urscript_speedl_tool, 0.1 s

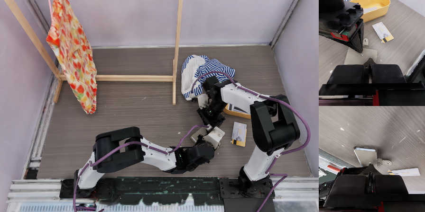R 182 915 394, -23 96 -13, 82 26 51, 0. L 187 920 340, 63 43 64, 72 -3 -69, 0. Camera 960, -2 87 50, 100 3 0

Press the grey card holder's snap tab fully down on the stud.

speedl(in_tool([0.005, 0.031, -0.006, 0.01, -0.04, -0.04]), a=5) # right
rq_move(255) # right
speedl(in_tool([0.000, 0.000, 0.000, 0.00, 0.00, 0.00]), a=5) # left
rq_move(255) # left
